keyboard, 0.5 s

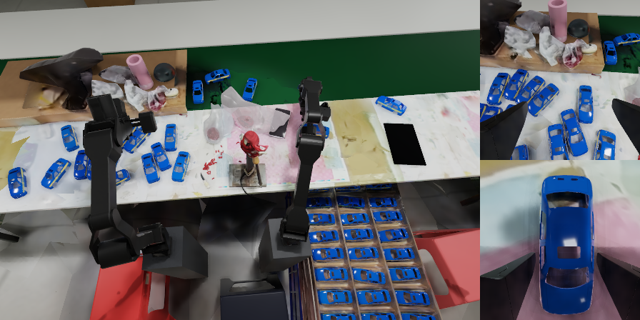R 305 913 638, 33 94 -9, -22 -2 -98, 61. L -368 653 489, -16 66 74, 98 1 21, 86. Camera 934, -1 88 47, 100 1 0

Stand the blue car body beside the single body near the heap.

R> x23 L> a25 s7 q4
